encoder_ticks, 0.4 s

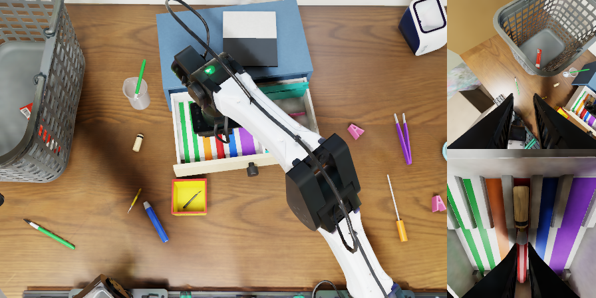R joints 39 138 125 -75 1 31, 370 52 76, 5 0 -100, 17 -99 1, 14. L joints 41 63 98 -90 -1 -6, 149 388 371, 42 41 -81, 74 -67 4, 31. Camera 33 39 898, 33 0 -94, 0 -100 0
2493,3619,3471,1198,2064,2404,14,2520,2762,3165,1026,2035,1979,31

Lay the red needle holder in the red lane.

2494,3603,3447,1205,2065,2405,29,2588,2682,2826,1211,2025,1920,30
